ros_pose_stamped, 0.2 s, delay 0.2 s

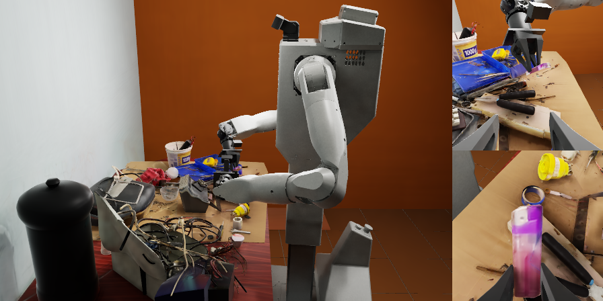R 333 -87 115, -32 68 -65, 84 52 13, 23. L 334 123 174, 8 -99 -14, -100 -7 -2, 45. Camera 90 1793 901, 14 -93 -34, -99 -15 0
right_pose: {position: {x: 0.3330, y: -0.0875, z: 0.1151}, orientation: {x: -0.420, y: -0.807, z: -0.251, w: 0.331}}
right_gripper: {position: 0.0234}
left_pose: {position: {x: 0.3341, y: 0.1228, z: 0.1740}, orientation: {x: 0.549, y: -0.519, z: 0.485, w: 0.440}}
left_gripper: {position: 0.0455}

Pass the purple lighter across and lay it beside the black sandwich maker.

right_pose: {position: {x: 0.3426, y: -0.0544, z: 0.1390}, orientation: {x: -0.435, y: -0.748, z: -0.306, w: 0.398}}
right_gripper: {position: 0.0117}
left_pose: {position: {x: 0.3333, y: 0.0794, z: 0.1765}, orientation: {x: 0.524, y: -0.470, z: 0.536, w: 0.467}}
left_gripper: {position: 0.0463}
